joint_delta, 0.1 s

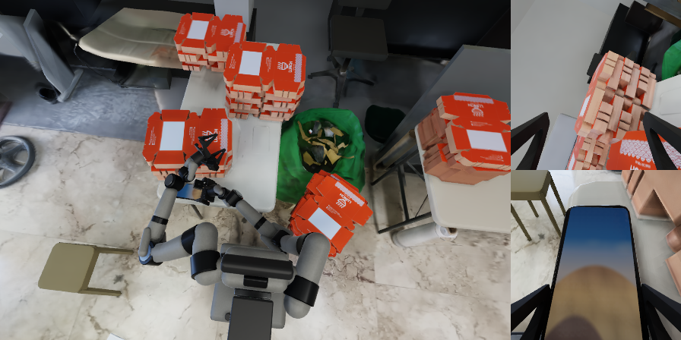R joints 0 -12 -54 -85 -29 34 -45, 351 322 30, 1 82 -57, 100 -1 1, 84. L joints 14 58 21 -128 0 -25 -21, 493 207 309, 73 -68 5, -23 -32 -92, 89. Camera -35 14 1244, 41 2 -91, 10 -99 2

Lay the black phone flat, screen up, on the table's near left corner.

R497479507532495491499459
